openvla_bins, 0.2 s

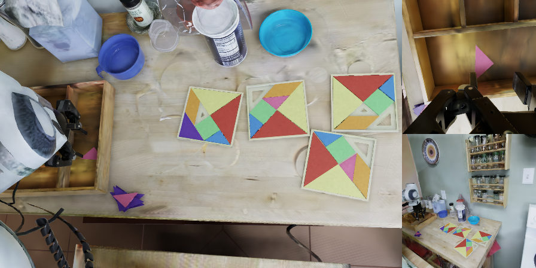R -266 22 894, 22 28 94, 10 -96 26, 48. Camera 856, -23 -29 -93

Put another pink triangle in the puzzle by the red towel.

128 128 128 128 128 128 140
